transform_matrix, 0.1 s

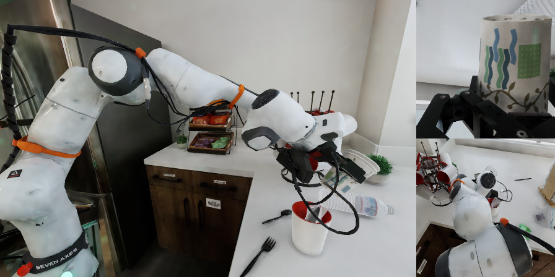R 710 -438 179, 64 -41 -65, 55 83 1, 79. Camera 130 -565 426, 56 79 -27, 81 -59 -5
matrix: -0.540 0.551 0.636 0.710 0.368 0.834 -0.410 -0.438 -0.757 0.013 -0.653 0.179; gripper: 0.079

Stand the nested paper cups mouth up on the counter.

matrix: -0.439 0.694 0.570 0.698 0.423 0.720 -0.551 -0.403 -0.793 -0.001 -0.610 0.169; gripper: 0.080
